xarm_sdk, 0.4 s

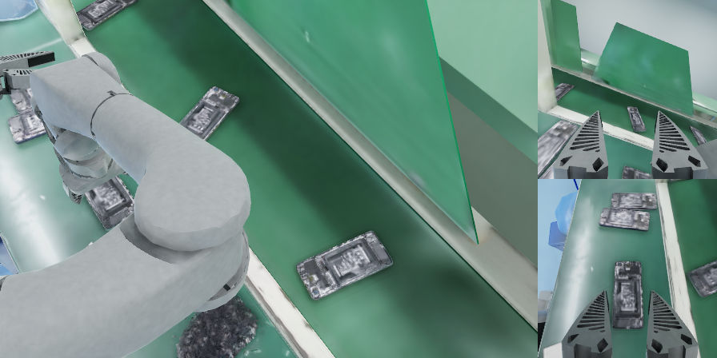R 295 124 42, 0 34 -94, 100 0 0, 93. L 342 271 202, 92 0 -39, 14 -93 33, 119. Camera 262 -451 834, 31 43 -85, 81 -59 0
right.set_servo_cartesian([294.6, 123.5, 41.7, 180.0, -20.0, 90.1])
right.set_gripper_position(661)
left.set_servo_cartesian([341.6, 271.1, 201.9, 140.2, -59.4, 44.2])
left.set_gripper_position(845)

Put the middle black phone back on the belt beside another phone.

right.set_servo_cartesian([293.7, 125.0, 37.0, 180.2, -19.9, 90.0])
right.set_gripper_position(674)
left.set_gripper_position(844)
